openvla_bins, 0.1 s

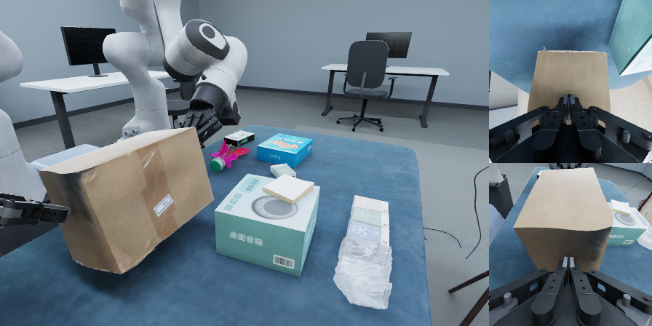R -261 68 380, 50 27 82, 85 4 -53, 1. L -128 -31 597, -32 83 -46, 86 5 -51, 1. Camera 373, 1 -91 -41

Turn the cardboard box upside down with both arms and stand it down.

128 132 130 128 127 130 0 128 132 129 129 128 129 0
